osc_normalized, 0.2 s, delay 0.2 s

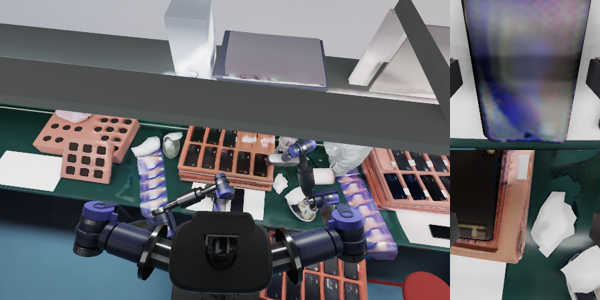R 470 -301 214, 31 0 -95, 0 -100 0, 88. L 325 11 29, 0 0 -100, -9 -100 0, 82. Camera -172 8 1371, 53 -1 -85, 2 -100 3

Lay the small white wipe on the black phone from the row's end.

[0.000, 0.000, 0.000, 0.000, 0.000, 0.000, -0.93, -0.002, 0.029, 0.123, -0.002, 0.000, 0.042, -0.81]
